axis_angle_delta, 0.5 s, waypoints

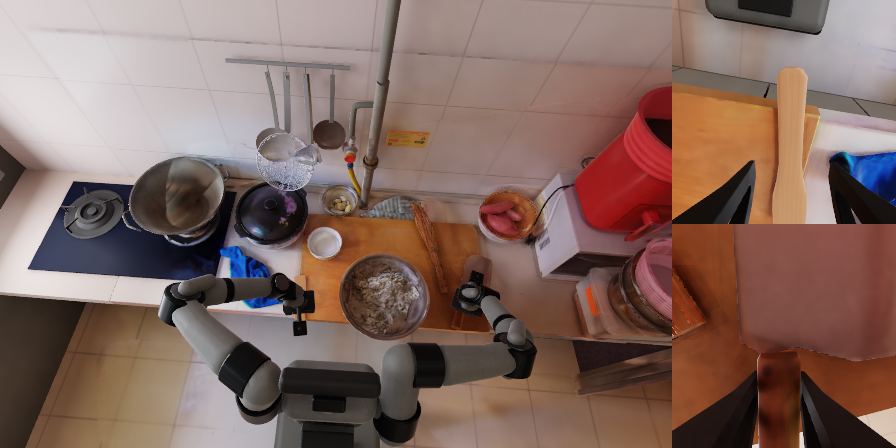R 339 -450 65, 19 -7 -98, -35 -94 0, 28. L 288 115 94, 0 0 -100, -14 99 0, 49. Camera -82 -4 1343, 49 1 -87, 5 -100 2

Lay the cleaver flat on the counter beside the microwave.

right position: -0.4 -9.6 0.4; rotation: 0.07 0.00 1.00 5.1; gripper: 0.0
left position: 0.0 0.1 -5.6; rotation: -0.23 0.14 -0.96 0.2; gripper: 5.0
